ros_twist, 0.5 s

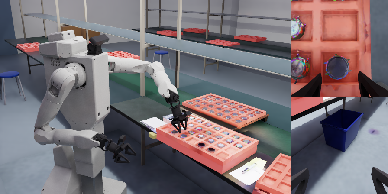R 453 -242 48, 95 1 -33, 1 -100 0, 89. L 666 74 124, 42 -22 -88, -45 -89 0, 51. Base. Camera 1086 -1549 952, -36 87 -34, 92 38 0

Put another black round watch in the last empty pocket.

right_twist: {linear: {x: 0.000, y: 0.000, z: 0.000}, angular: {x: 0.00, y: 0.00, z: 0.00}}
right_gripper: {position: 0.089}
left_twist: {linear: {x: 0.017, y: -0.005, z: -0.009}, angular: {x: -0.01, y: -0.02, z: 0.00}}
left_gripper: {position: 0.051}
cmd_vel: {linear: {x: 0.000, y: 0.000}, angular: {z: 0.002}}
